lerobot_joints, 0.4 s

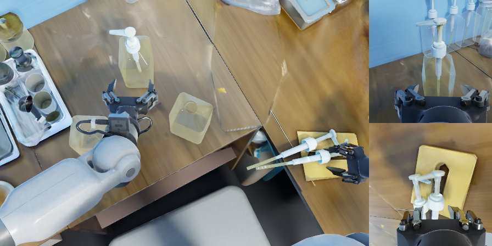R joints 54 -59 -107 112 157 -21 47, 194 -435 54, 48 25 -84, -88 19 -44, 53. L joints -9 -59 77 -98 -90 2 -46, 574 -41 160, 76 -36 -53, -43 -90 0, 88. Camera 149 9 1216, 25 -11 -96, -42 -91 0
{"right_j1.pos": 54.2, "right_j2.pos": -59.0, "right_j3.pos": -107.0, "right_j4.pos": 111.8, "right_j5.pos": 156.8, "right_j6.pos": -20.9, "right_j7.pos": 46.8, "right_grip.pos": 59, "left_j1.pos": -9.2, "left_j2.pos": -59.3, "left_j3.pos": 77.1, "left_j4.pos": -98.0, "left_j5.pos": -90.0, "left_j6.pos": 1.8, "left_j7.pos": -45.8, "left_grip.pos": 99}

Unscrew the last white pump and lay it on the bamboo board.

{"right_j1.pos": 52.2, "right_j2.pos": -58.8, "right_j3.pos": -100.2, "right_j4.pos": 119.0, "right_j5.pos": 157.9, "right_j6.pos": -22.0, "right_j7.pos": 52.8, "right_grip.pos": 60, "left_j1.pos": -9.2, "left_j2.pos": -59.3, "left_j3.pos": 77.1, "left_j4.pos": -97.9, "left_j5.pos": -90.0, "left_j6.pos": 1.8, "left_j7.pos": -45.8, "left_grip.pos": 100}
